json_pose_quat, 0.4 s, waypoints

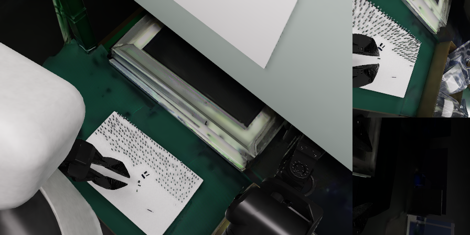R 596 -226 277, 96 15 -25, 17 -99 3, 92. L 172 12 75, 33 -66 -68, -90 -44 -1, 14. Camera 135 -197 975, 26 23 -94, 67 -74 0
{"right": {"position": [0.596, -0.226, 0.277], "rotation": [0.039, -0.788, -0.075, -0.610], "gripper": 0.092}, "left": {"position": [0.172, 0.012, 0.075], "rotation": [0.209, 0.776, -0.486, 0.343], "gripper": 0.014}}

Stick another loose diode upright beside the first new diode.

{"left": {"position": [0.156, 0.119, 0.064], "rotation": [0.189, 0.760, -0.566, 0.258], "gripper": 0.015}}
